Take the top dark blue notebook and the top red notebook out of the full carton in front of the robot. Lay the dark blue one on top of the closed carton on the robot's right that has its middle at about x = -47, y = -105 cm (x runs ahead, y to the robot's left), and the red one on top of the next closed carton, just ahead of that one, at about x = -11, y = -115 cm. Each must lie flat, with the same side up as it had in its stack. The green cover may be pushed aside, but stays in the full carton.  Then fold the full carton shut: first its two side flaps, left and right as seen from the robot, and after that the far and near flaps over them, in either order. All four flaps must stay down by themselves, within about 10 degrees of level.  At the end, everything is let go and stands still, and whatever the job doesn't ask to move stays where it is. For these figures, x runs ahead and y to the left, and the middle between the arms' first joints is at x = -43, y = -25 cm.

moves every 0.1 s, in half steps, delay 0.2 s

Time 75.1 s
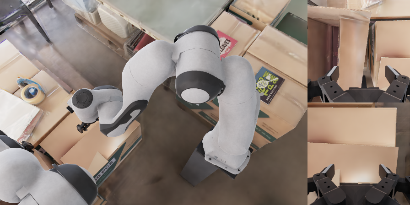C565 R427767348487598513564499577085e526634339 L359766303500600500564500577084e443639251

hold
hold
hold
hold
hold
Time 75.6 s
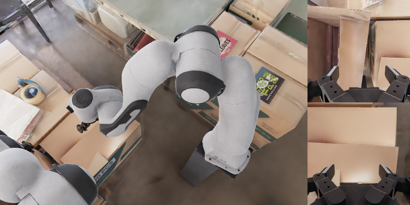C565 R427767348487598512564499577085e526634339 L359766303500600500564500577084e443639251

hold
hold
hold
hold
hold
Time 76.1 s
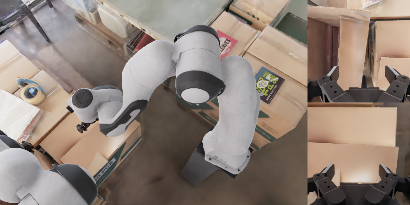C565 R427767348487598512564499577085e526634339 L359766303500600500564500577084e443639251

done
